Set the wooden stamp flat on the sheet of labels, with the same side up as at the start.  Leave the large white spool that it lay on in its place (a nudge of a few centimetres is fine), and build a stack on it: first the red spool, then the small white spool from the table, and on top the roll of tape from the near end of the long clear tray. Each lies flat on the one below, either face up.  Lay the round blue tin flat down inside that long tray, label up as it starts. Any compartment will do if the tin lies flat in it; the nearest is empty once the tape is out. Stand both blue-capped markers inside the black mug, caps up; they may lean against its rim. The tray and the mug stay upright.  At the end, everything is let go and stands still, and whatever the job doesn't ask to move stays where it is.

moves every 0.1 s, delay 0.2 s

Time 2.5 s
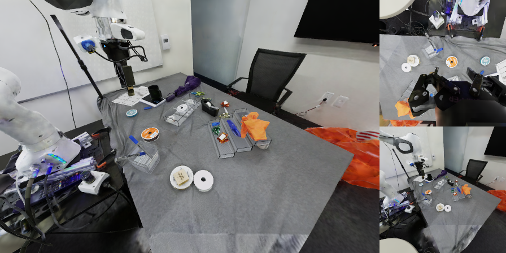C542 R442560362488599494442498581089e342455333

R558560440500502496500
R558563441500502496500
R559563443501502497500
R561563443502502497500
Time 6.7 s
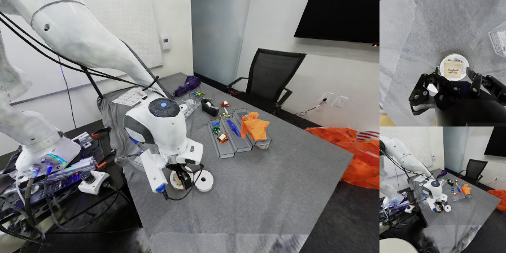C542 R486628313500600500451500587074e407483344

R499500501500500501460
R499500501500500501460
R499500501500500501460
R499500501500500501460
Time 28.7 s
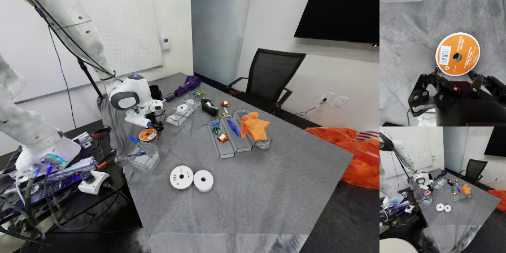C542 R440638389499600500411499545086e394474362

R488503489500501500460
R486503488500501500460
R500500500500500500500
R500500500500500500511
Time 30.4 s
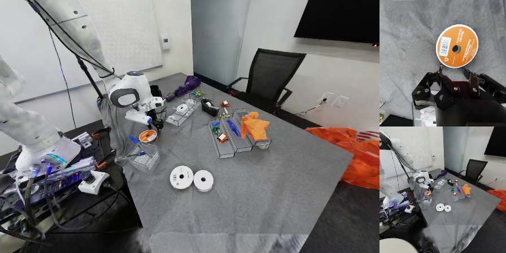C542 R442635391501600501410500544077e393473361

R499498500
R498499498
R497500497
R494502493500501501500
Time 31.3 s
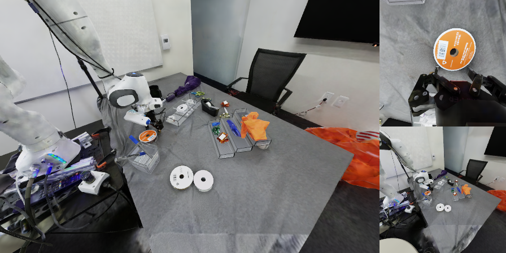C542 R439636389499600500411499545088e393473361

R501501494
R502500495
R502500495
R502500496
R502500497
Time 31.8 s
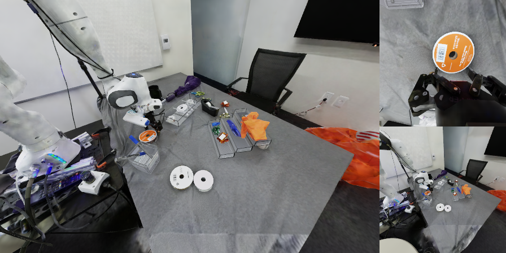C542 R439636388498600500411499546088e393473361

hold
hold
hold
hold
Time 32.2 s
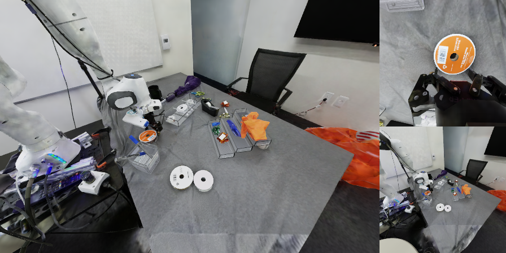C542 R439636387500600501412499547088e393473360

hold
R499500497
R498500494
R497500491
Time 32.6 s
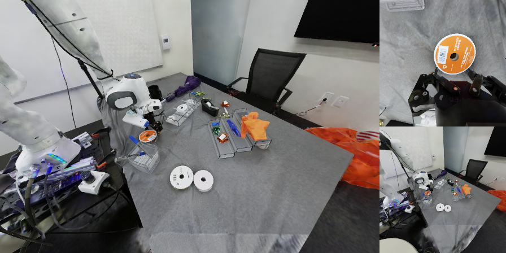C542 R439636387500600501411499546088e393473360

R497500489
R497500490
R497499492
R497499494
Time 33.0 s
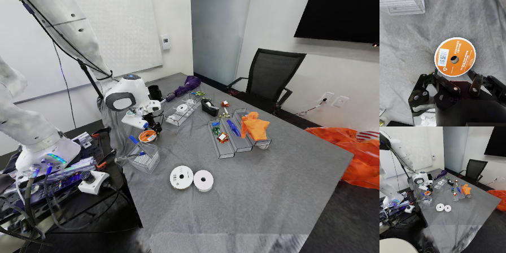C542 R438636385500600501411499546088e393473359

R497499495
R497499494
R498500494
R498500493499499500460
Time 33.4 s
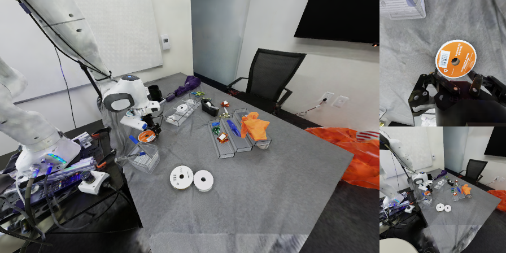C542 R438636383500600501411499546088e393472359

R498500493499499500460
R498500495499499500460
R498501497
R499501498
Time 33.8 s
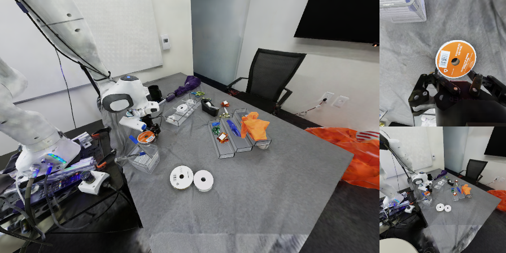C542 R437636382500600500411500546088e393472358

hold
hold
hold
hold
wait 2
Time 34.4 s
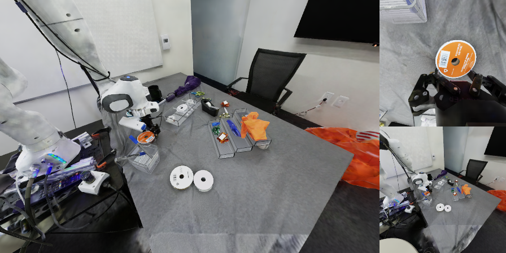C542 R437636382500600500411500545088e393472358

hold
hold
R499496500
R500491501
R501471502
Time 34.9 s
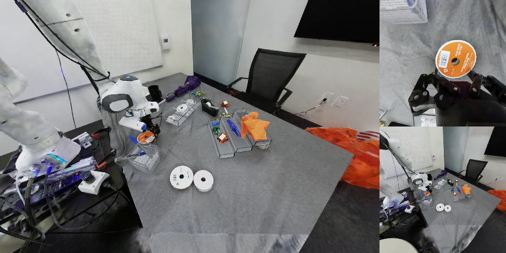C542 R437636381500600500411500545087e392471358

R503452503
R504431505
R504418504
R503411503
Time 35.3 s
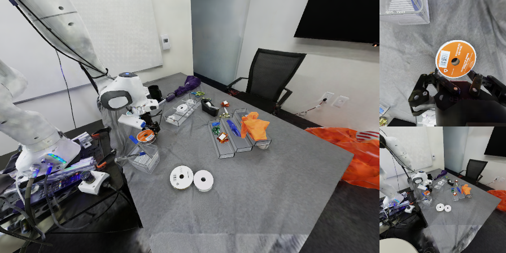C542 R438629382500600500411500545087e385467356

R501410502
R505417495501502501490
R510425488501503501490
R525446469501506501490
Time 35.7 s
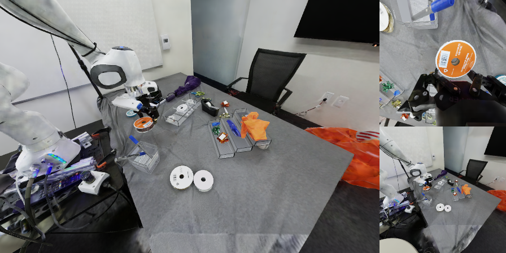C542 R441604383501600499411501546087e367458350

R540465454501509502490
R551483441502512502490
R558494435502513503490
R561500434501513503490
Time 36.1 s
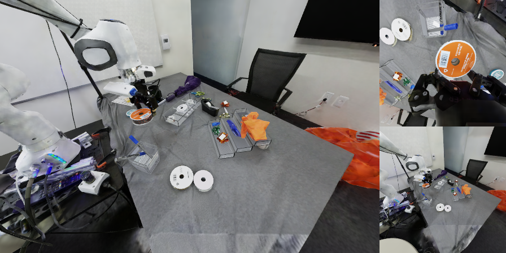C542 R450590370503600499415503553087e357455346

R564503436501512504490
R566504437501512504490
R568505437501512504490
R568505438501512503490
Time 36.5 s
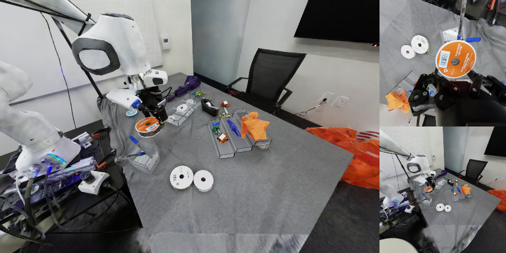C542 R466589348503600499424503565087e366457343

R568506439502512503490
R560517450502510503490
R553528460503508503490
R538548479503505503490
